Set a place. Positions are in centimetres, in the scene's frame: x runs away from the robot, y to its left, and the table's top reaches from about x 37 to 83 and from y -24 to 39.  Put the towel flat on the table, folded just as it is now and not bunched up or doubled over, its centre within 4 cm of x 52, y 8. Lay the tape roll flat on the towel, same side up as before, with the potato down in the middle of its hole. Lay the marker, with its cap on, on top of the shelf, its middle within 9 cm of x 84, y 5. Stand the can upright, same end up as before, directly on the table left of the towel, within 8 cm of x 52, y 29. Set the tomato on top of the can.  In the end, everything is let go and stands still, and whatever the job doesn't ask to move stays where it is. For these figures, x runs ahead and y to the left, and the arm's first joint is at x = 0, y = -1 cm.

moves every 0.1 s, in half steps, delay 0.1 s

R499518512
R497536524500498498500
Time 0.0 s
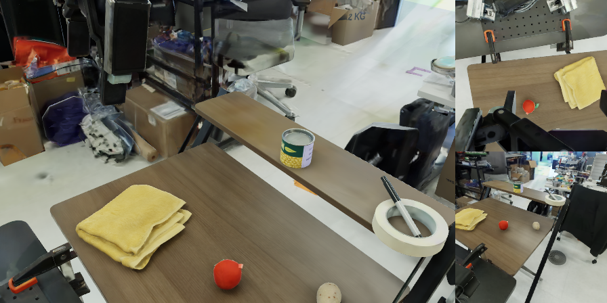C535 R466550343476597504446484583090e381466278

R495560542500496496494
R494576556501494494494
R491580559501494494495
R491582563501494494500
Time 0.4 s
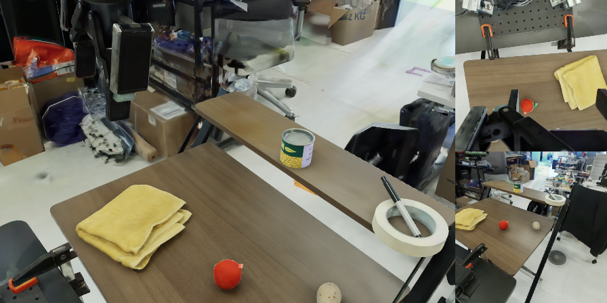C535 R465559349479598502443486581083e383465280

R491582563501496494500
R491582565501498494500
R492560549
R494560550502500496491
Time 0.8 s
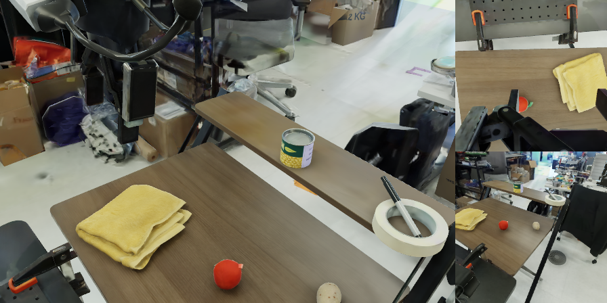C535 R464571356482598501439488578083e387465284

R494564554502500496491
R493572560502498496493
R492558549
R492562551500500498500
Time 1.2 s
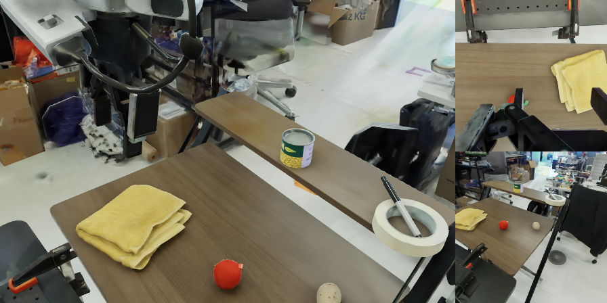C535 R464579362484599501437489577074e390465288

R494566556502500496500
R493576562503500494500
R492560549
R492564551500500496492
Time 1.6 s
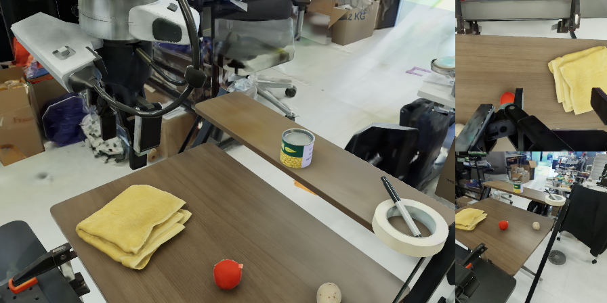C535 R463590369487599500434491575074e396466295

R494566554500500496492
R493574560501498494494
R495560548
R496564550500498496500
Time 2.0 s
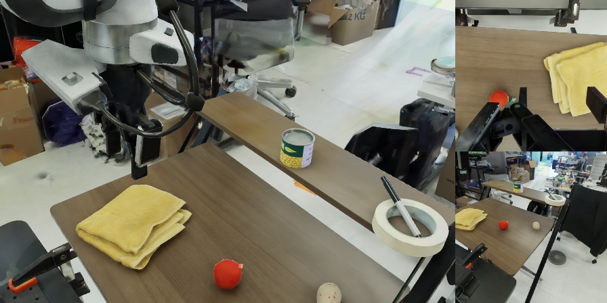C535 R461599376489599501433492574066e401468301

R500566552501498494500
R501574561501498494495
R502558551499498494495
R504562555499498494492
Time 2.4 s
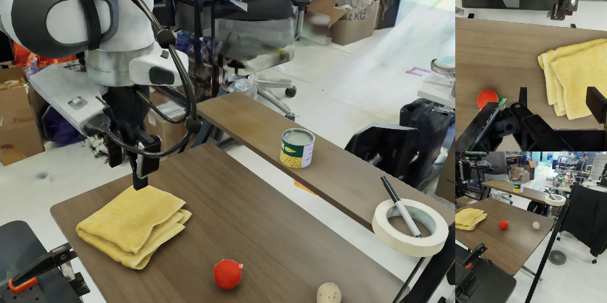C535 R459609381491600501431493572062e405470308

R507566559499498494500
R507576565499496492500
R506560553499498494500
R506566557499498494500
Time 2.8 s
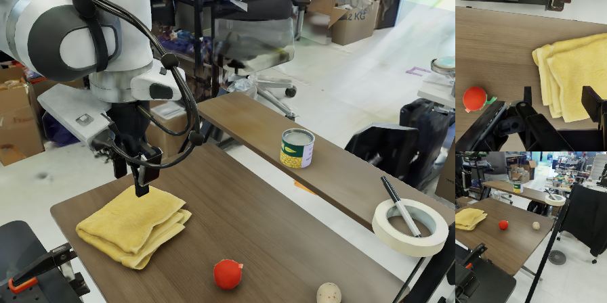C535 R459616387493600501429494571058e410473315

R507570559499496494500
R507572563499496492500
R506562555499498494500
R506558551499498494492
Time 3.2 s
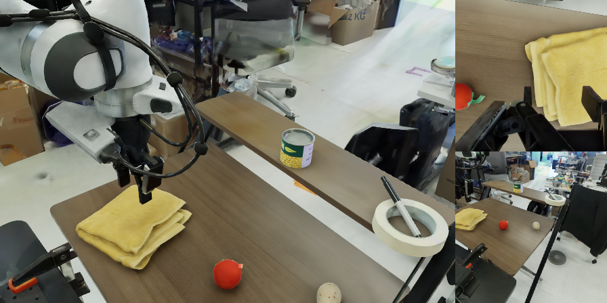C535 R458627394495600500427496569058e415479323

R509550545499498494492
R513542542499498494494
R514536538499500494500
R514532532499500494500
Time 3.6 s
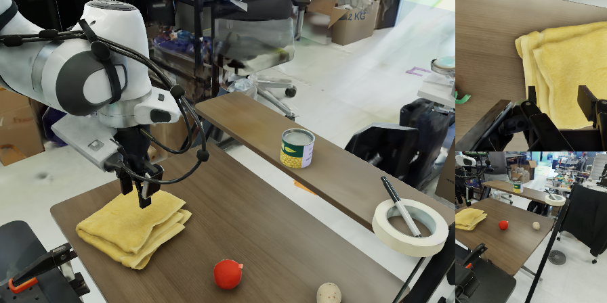C535 R457633398496600500426497567049e417483329

R515526528499500494500
R513522526501500494500
R513520524501500494500
R514520522501500494500
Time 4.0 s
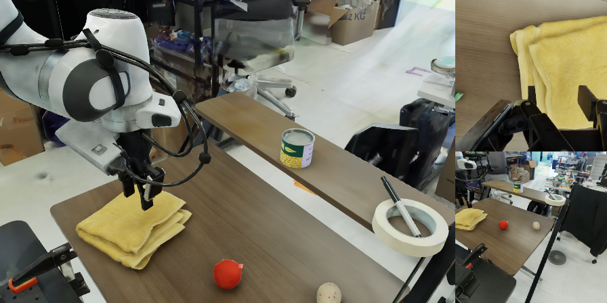C535 R457637401497600500425498567050e418486332

R512520521499502494500
R512516517499502494500
R512510515
R513506514
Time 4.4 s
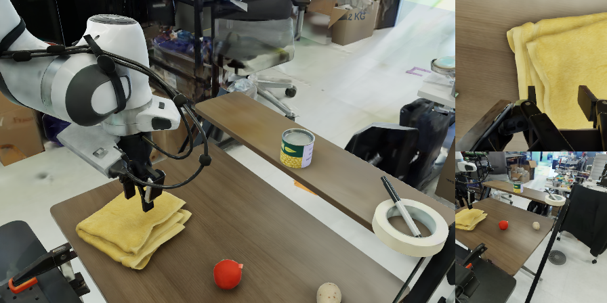C535 R457639402498600500425498566050e419488334

R515502512
R515502510
R513502510
R509502509
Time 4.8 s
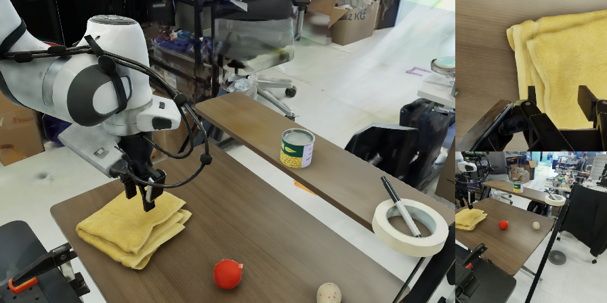C535 R457639403499600500425499567050e419488334

R505502507
R504502504
hold
hold
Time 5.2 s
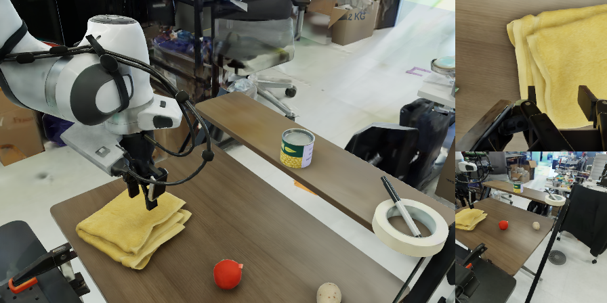C535 R458639404500600500426500567050e419489335

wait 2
R500506502
R503514506
R503544506
R503572506
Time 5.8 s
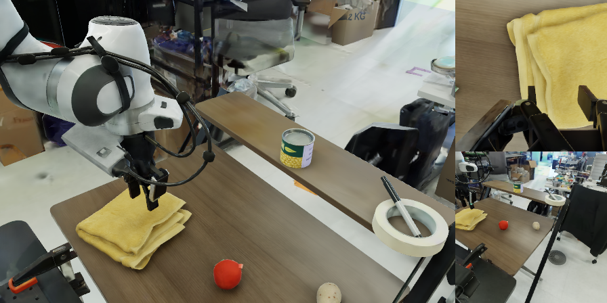C535 R459641404500600500426500567050e419491337

R502570504
R502578504
R502578504
R503564506
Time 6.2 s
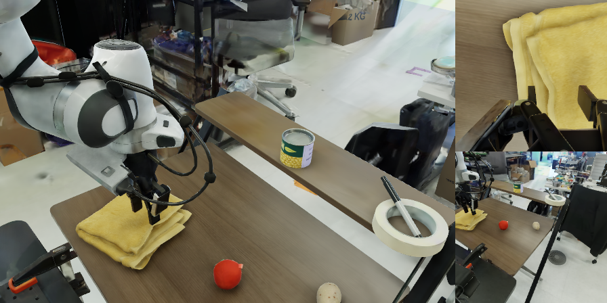C535 R459652404500600500426500567050e422496341

R503552506
R503532506
R503516506
R512510485
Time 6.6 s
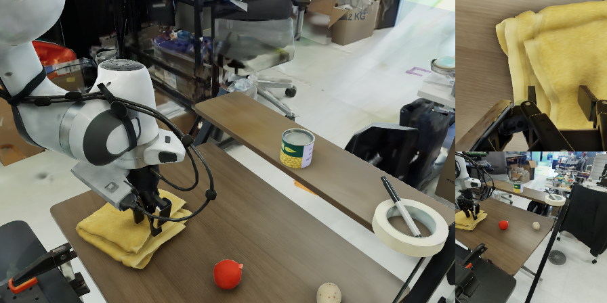C535 R459657404500600500426500567050e424501344

R520512466
R535512440
R544512416
R536512417
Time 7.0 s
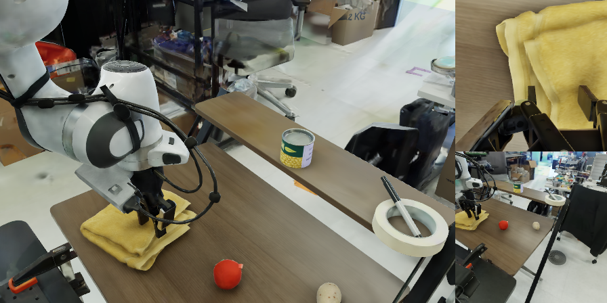C535 R462657402501600500427501568050e425501343

R537508408
R534506399498494504500
R525506408498494504500
R525504404498494504500
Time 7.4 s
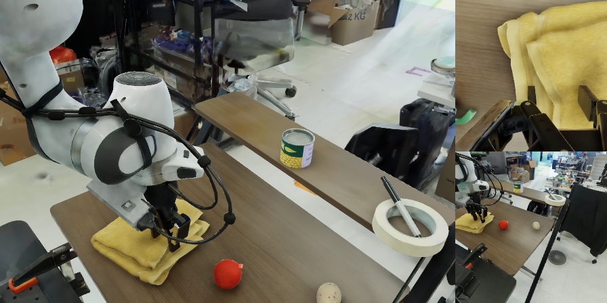C535 R470658392502600501427501569050e429500339

R525504402497494506500
R518504413497494506500
R513504425497494506500
R500502444500494504500
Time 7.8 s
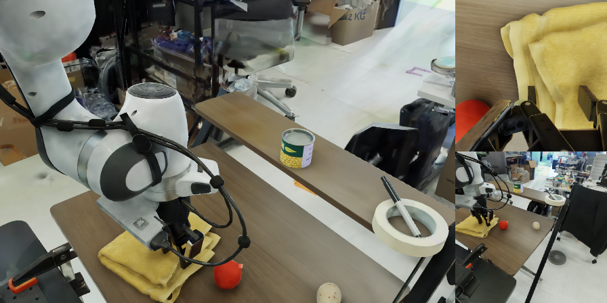C535 R476658384502600500427501569050e433500336

R493502457500494504500
R482488464500494504500
R478474465499494506500
R474438463499494506500
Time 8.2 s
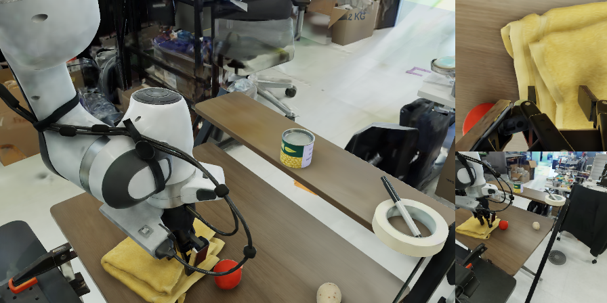C535 R477658381502600500427501568050e433498333

R470402460500496504500
R472372467500496504500
R471354471499494506500
R471384473499494506500
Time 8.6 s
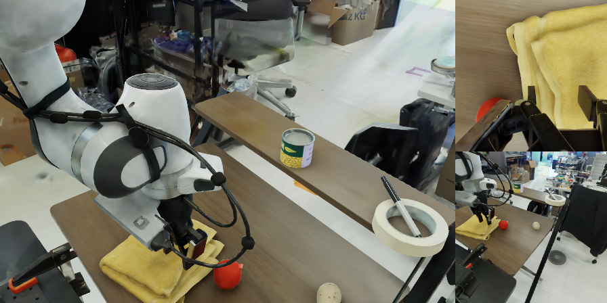C535 R477647379503600500427502568050e430492329

R471420473499494506500
R471458473499496506500
R473482475497496506500
R476490477497496508500
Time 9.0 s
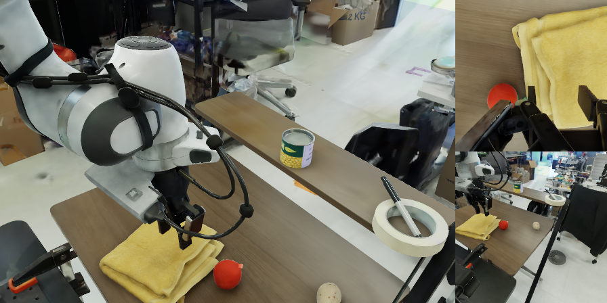C535 R476639378503600501427502568050e425485324

R480490482499496506500
R483488486499496506500
R489486491
R493488495
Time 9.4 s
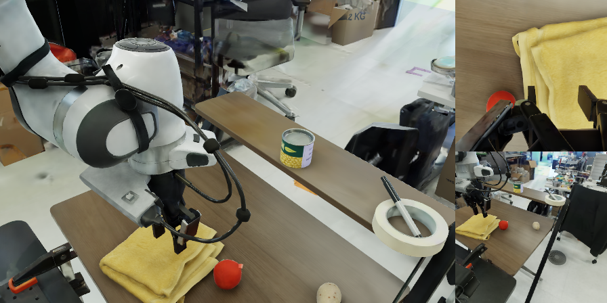C535 R474638376500600499425501567050e425484323

R496492500
hold
hold
R502506502
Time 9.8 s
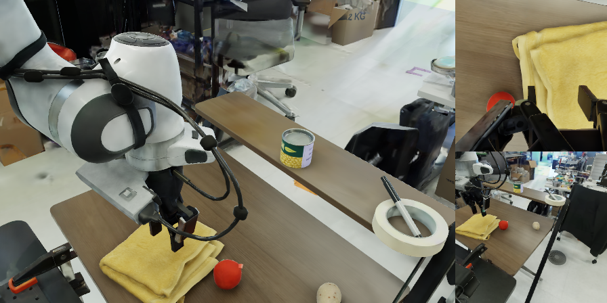C535 R473637376500600500425500567050e424483321

R502506502
R504504502
R504504502
R504504502
R504504502
R504504502
R504504502
R504504502
R504504502
R504504502
R504504502
R504502502
R504502502
hold
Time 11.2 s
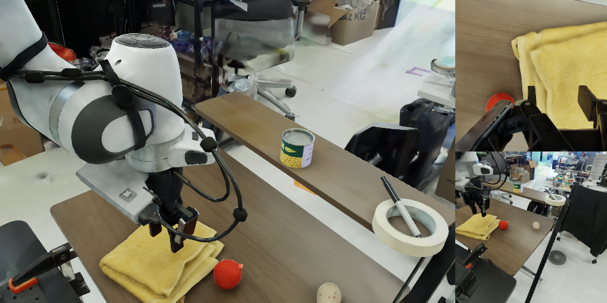C535 R473637376499600500425500567050e424483322

R517492514502500498500
R532482524502498498500
R550472540502496496500
R561464549502494498500
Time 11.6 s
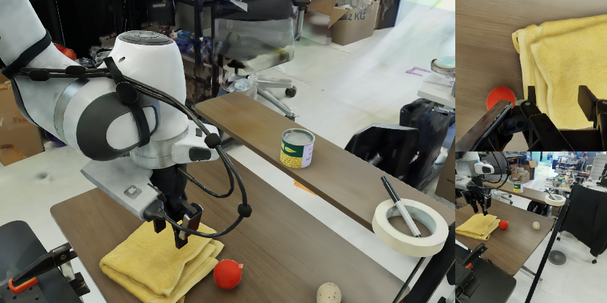C535 R477636379501600501425500566050e425483322

R563464551502494498500
R566464554502494498500
R566466556502492498500
R568466558504492500500
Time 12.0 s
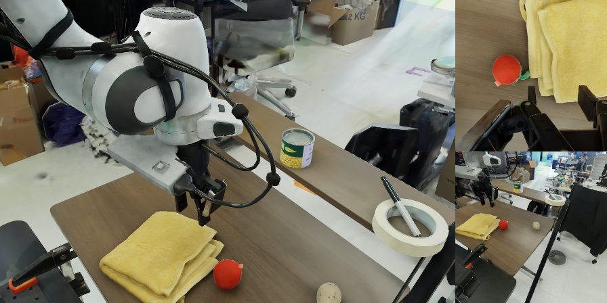C535 R485630385503600502424501564050e426484322

R568466560504492500500
R569466562504492500500
R569466564504492500500
R549478548
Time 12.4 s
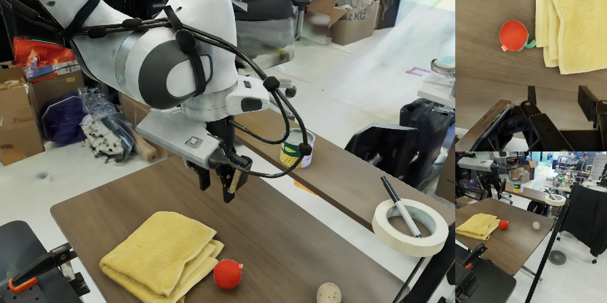C535 R496624393504600504421500562050e428487324

R549476550502494500500
R553474550
R562468559502494498500
R549474546
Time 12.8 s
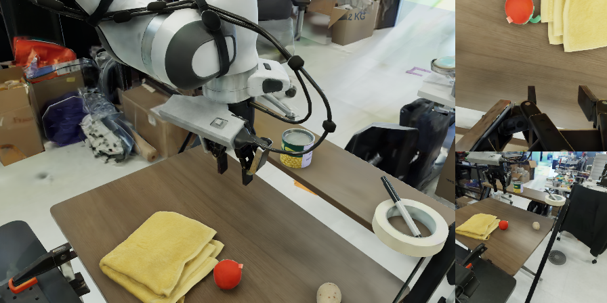C535 R505619401505600506420500560050e431490326

R551474548504494500500
R555474550504494500500
R566468558504492500500
R573468565504492498513
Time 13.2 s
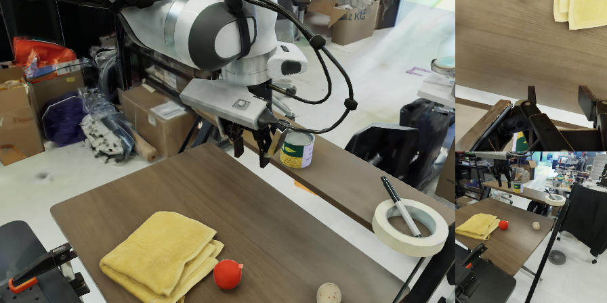C535 R511615406506600507418500558050e434493327

R579472569504492498513
R575478569504494498510
R558488555
R553494550502496500523
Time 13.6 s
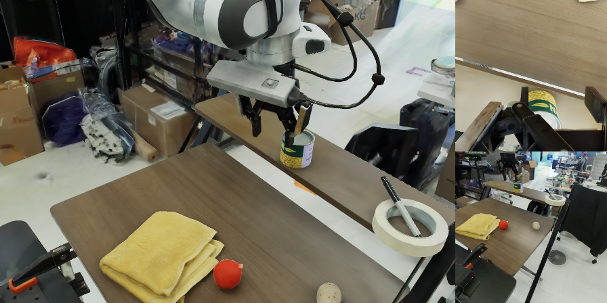C535 R522610415507599510416501555063e438501331

R547498546502496500523
R544496541502496500523
R540496539502496500513
R535496532
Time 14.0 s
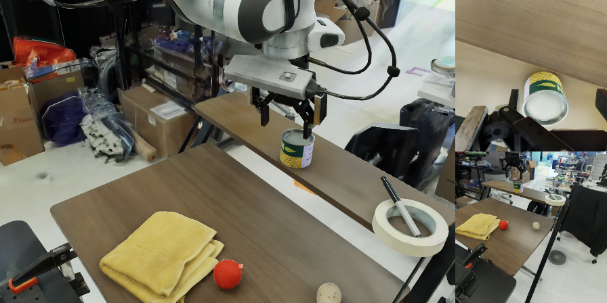C535 R528610420507599510415501553086e441507333

R529496529
R525494525
R522494523502498500500
R522494523
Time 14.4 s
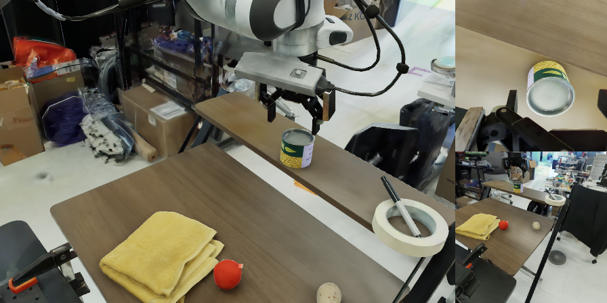C535 R531610423507599510415500553086e443512335

R520494522
R516494518
R511494513
R507494511
